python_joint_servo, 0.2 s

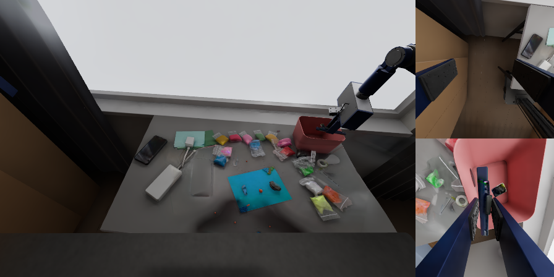R joints -9 48 22 -49 73 92 -67, 607 -512 147, 10 -1 -100, 94 -32 10, 18. L joints -166 -56 106 -74 -41 133 -5, 531 593 376, 18 0 -98, -1 -100 0, 86. Torso joints 478. Base. Head 0 49. Camera 117 -2 646, 66 0 -75, 0 -100 0
right.servo_j([-0.159, 0.833, 0.392, -0.854, 1.279, 1.606, -1.167])
right.gripper.move(0.018)
left.servo_j([-2.892, -0.985, 1.856, -1.298, -0.709, 2.321, -0.095])
left.gripper.move(0.086)
torso.move(0.478)
base.move(0.000, 0.000, 0.000)
head.move(0.000, 0.848)

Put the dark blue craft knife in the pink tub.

right.servo_j([-0.136, 0.931, 0.418, -0.671, 1.232, 1.590, -1.340])
right.gripper.move(0.005)
head.move(0.000, 0.846)
